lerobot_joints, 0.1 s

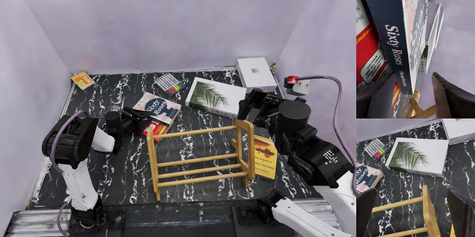R joints 30 42 61 -35 31 24, 249 -241 335, 97 -3 -24, -9 -97 -24, 93. L joints -10 114 36 58 22 -83, 416 131 56, 79 -52 -32, 27 -16 95, 49. Camera -119 4 830, 56 -1 -83, -4 -100 -2
{"right_j1.pos": 30.0, "right_j2.pos": 42.3, "right_j3.pos": 60.7, "right_j4.pos": -35.1, "right_j5.pos": 30.8, "right_j6.pos": 23.8, "right_grip.pos": 99, "left_j1.pos": -10.4, "left_j2.pos": 113.8, "left_j3.pos": 36.0, "left_j4.pos": 57.5, "left_j5.pos": 22.0, "left_j6.pos": -82.8, "left_grip.pos": 52}

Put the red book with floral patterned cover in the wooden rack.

{"right_j1.pos": 30.0, "right_j2.pos": 42.3, "right_j3.pos": 60.7, "right_j4.pos": -35.1, "right_j5.pos": 30.8, "right_j6.pos": 23.8, "right_grip.pos": 99, "left_j1.pos": -10.3, "left_j2.pos": 114.2, "left_j3.pos": 37.3, "left_j4.pos": 56.8, "left_j5.pos": 20.2, "left_j6.pos": -83.3, "left_grip.pos": 52}
